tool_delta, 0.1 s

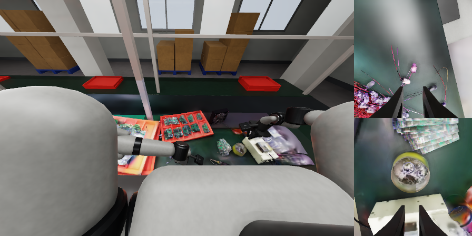R 432 496 327, -10 100 0, -3 0 100, 13. L 39 615 233, 2 100 0, -34 0 -94, 19. Base. Camera 669, 1 72 70, 100 -1 0

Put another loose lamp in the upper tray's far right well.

R500500500500500500501 L501504514499501500502
